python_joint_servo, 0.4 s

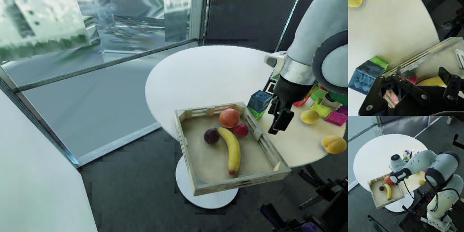R joints -10 1 10 -146 -2 145 -33, 447 5 107, -4 -1 -100, -59 81 2, 85. Camera 315 453 503, 59 -37 -72, -53 -85 0
arm.servo_j([-0.168, 0.023, 0.172, -2.540, -0.027, 2.530, -0.577])
arm.gripper.move(0.085)

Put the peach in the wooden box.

arm.servo_j([-0.317, -0.164, 0.023, -2.803, -0.008, 2.631, -0.507])
arm.gripper.move(0.086)
